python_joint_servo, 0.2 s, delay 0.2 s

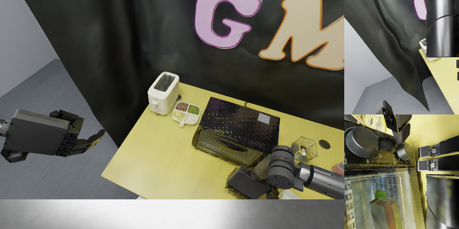R joints 119 -71 20 85 49 -75 88, 266 -394 63, 74 -57 -36, -24 -72 65, 42, tips -107 -46 146, -121 -90 147, -99 -109 148, -51 -80 41, -34 -101 43. L joints -102 -63 -128 111 -89 -132 -44, 355 401 364, 90 29 -33, 29 -96 -4, 163, tips -105 6 160, -199 182 118, -177 207 118, -47 84 40, -29 104 40. Torso joints 29. Base. Camera 36 0 850, 59 0 -81, 0 -100 0
right.servo_j([2.075, -1.235, 0.348, 1.478, 0.850, -1.310, 1.534])
right.gripper.move(0.042)
right.move_thumb(-0.107, -0.046, 0.146)
right.move_index(-0.121, -0.090, 0.147)
right.move_middle(-0.099, -0.109, 0.148)
right.move_ring(-0.051, -0.080, 0.041)
right.move_little(-0.034, -0.101, 0.043)
left.servo_j([-1.776, -1.098, -2.231, 1.942, -1.561, -2.303, -0.777])
left.gripper.move(0.163)
left.move_thumb(-0.105, 0.006, 0.160)
left.move_index(-0.199, 0.182, 0.118)
left.move_middle(-0.177, 0.207, 0.118)
left.move_ring(-0.047, 0.084, 0.040)
left.move_little(-0.029, 0.104, 0.040)
torso.move(0.029)
base.move(0.000, 0.000, 0.000)

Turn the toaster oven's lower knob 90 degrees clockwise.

right.servo_j([2.106, -1.269, 0.328, 1.429, 0.859, -1.338, 1.544])
right.gripper.move(0.040)
right.move_ring(-0.052, -0.080, 0.041)
right.move_little(-0.034, -0.101, 0.042)
left.gripper.move(0.162)
base.move(0.000, 0.000, -0.001)
